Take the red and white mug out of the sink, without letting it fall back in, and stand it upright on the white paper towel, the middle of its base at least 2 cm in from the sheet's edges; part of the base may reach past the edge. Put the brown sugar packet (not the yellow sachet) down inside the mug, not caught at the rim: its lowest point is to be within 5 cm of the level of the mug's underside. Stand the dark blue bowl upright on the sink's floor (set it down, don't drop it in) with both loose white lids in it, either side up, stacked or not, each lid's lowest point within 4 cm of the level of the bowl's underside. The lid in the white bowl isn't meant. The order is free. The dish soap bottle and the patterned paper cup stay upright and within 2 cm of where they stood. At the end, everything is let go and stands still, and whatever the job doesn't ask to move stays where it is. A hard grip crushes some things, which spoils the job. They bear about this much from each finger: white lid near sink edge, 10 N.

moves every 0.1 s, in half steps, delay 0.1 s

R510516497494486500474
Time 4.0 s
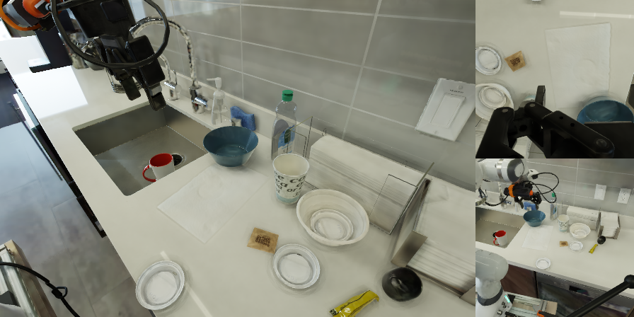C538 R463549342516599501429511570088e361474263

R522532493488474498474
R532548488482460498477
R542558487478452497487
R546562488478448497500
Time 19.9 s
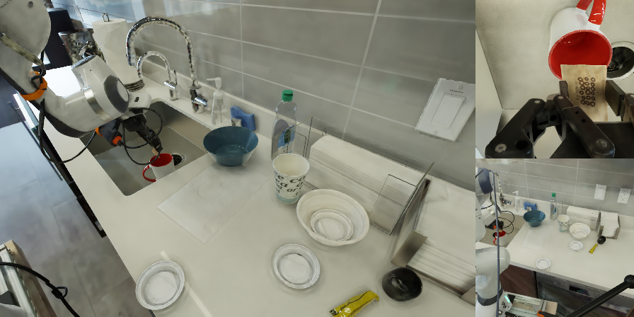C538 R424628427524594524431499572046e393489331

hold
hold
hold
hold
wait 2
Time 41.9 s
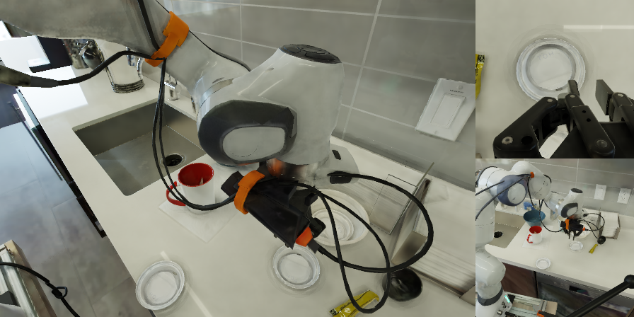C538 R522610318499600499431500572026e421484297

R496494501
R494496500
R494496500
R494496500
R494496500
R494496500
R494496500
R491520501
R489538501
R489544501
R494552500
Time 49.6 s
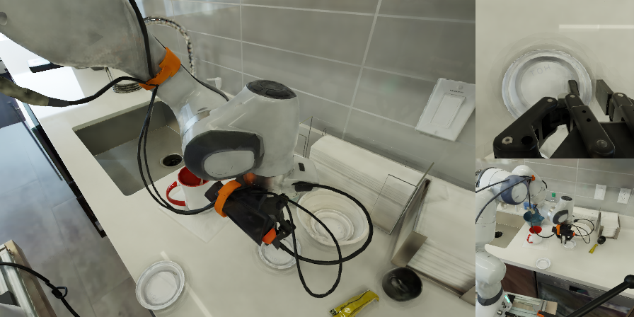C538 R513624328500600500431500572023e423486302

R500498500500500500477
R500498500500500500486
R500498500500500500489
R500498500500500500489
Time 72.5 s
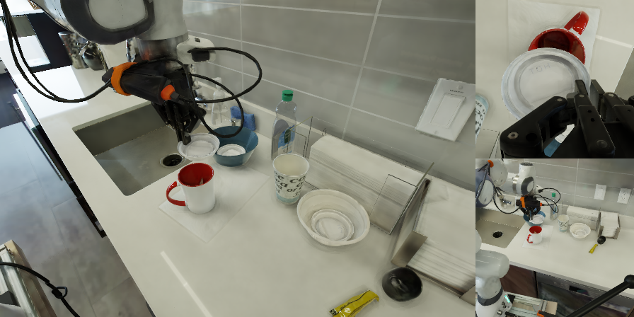C538 R470580365499600504413498550011e388471286

R520502566494484504500
R522510567492484504500
R523516569492482504500
R524520578494480504500
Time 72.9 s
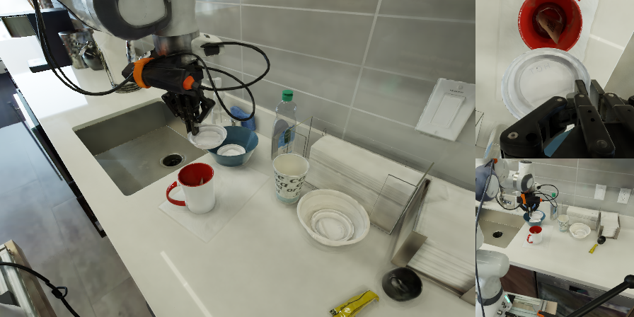C538 R473582377499600503409498542011e394473295

R520518564494484504500
R522522565494484504500
R523524567495484502500
R525526576495482502500
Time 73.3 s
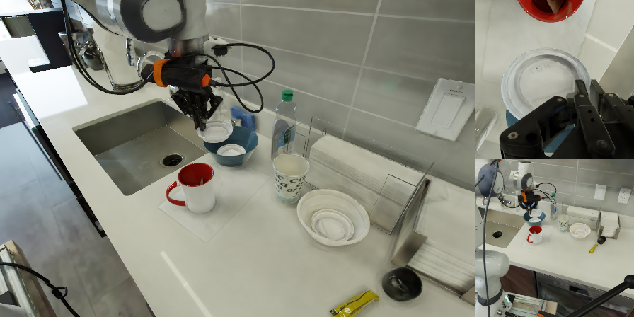C538 R475586388499600503406498533011e399477304

R520522564495486502500
R522528567495486502500
R523532567495484502500
R527534575495482502500
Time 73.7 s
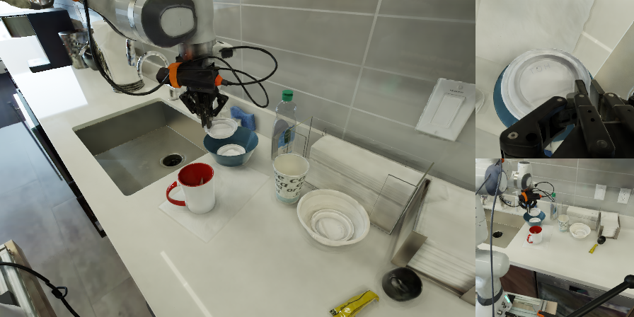C538 R478591398499600502403499525011e404481313

R524528561496486505500
R519546544496486505500
R514560526496484505500
R512566515495484502500
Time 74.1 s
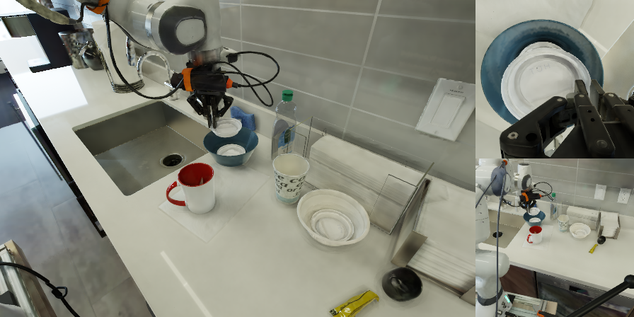C538 R480598407498600501401498517011e409487321

R509564510497488501500
R511556506500494500500
R511544504
R511528499
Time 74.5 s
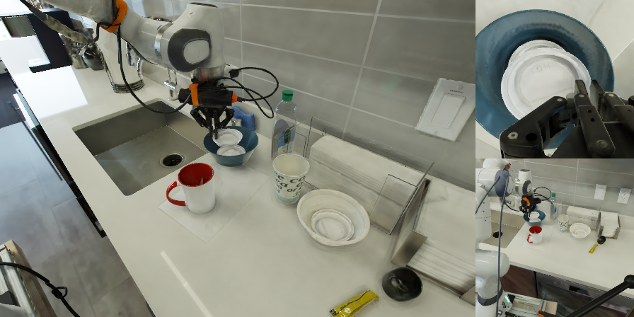C538 R480609408498600499401498511011e412491325

R511520499
R509514499
R507512498
R507512498
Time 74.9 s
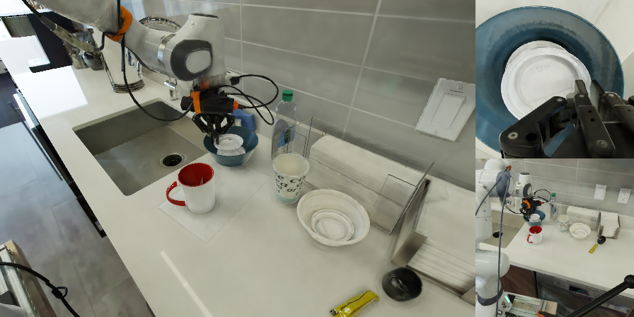C538 R480612408498600499401498511011e413493326

R507514498
R507514498
R506512496
R506506496
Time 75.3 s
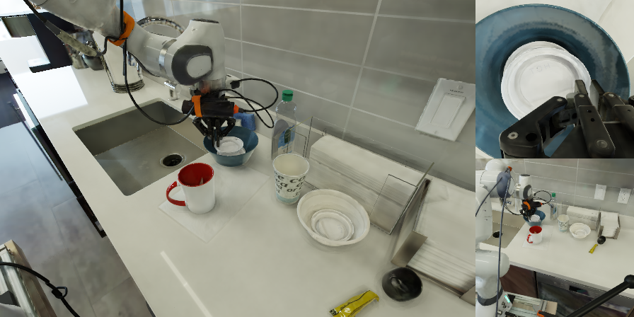C538 R480615408498600499401498511011e413494327

R506500496
R506496496
R505494498
R506494496
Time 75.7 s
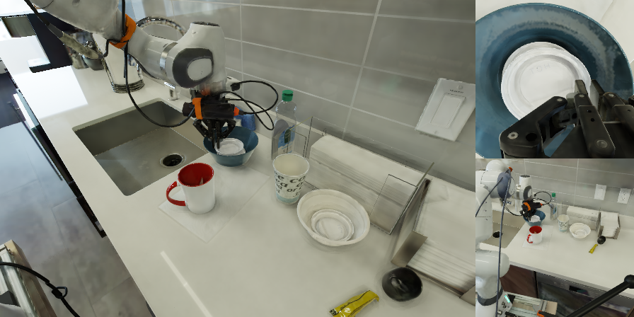C538 R481616408498600500401498511011e414495327

R503494497
R501494498
R498494499
R498494499
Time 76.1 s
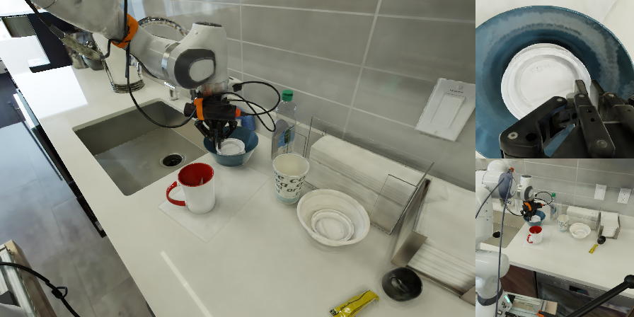C538 R481616408497600500401497512011e415494327

R499494497
R499494496
R499496496
R499498496
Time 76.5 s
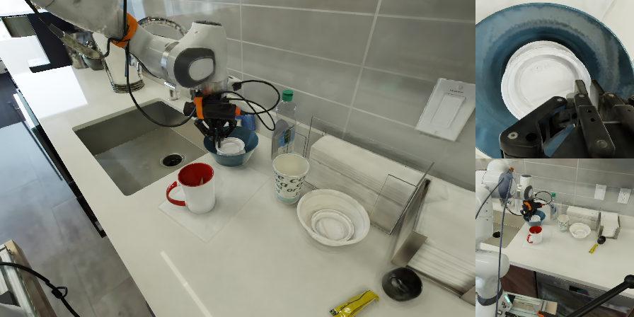C538 R481615408497600501401497512011e415494327

R498500495
R498502493
R498502495
R498502495497500501513
